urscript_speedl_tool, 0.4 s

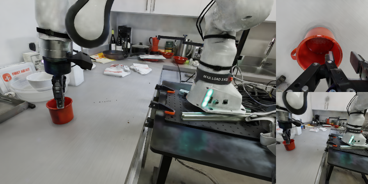R -259 272 411, -9 99 -5, 38 -1 -92, 36. Camera 373, 3 45 89, 100 -7 0

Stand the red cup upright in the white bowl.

speedl(in_tool([0.000, 0.000, 0.025, 0.00, 0.00, 0.00]), a=5)
rq_move(150)
